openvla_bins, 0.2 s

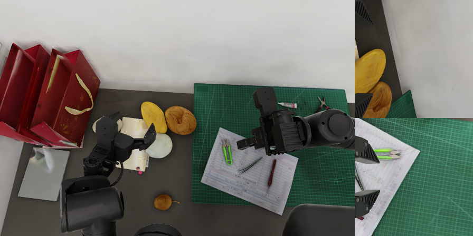R 240 88 785, -5 25 97, 99 -12 9, 49. L -129 -1 779, 26 -54 80, 94 32 -9, 108. Camera 856, 1 -32 -95

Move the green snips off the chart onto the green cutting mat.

117 133 128 123 131 128 113 128 128 128 128 128 128 255
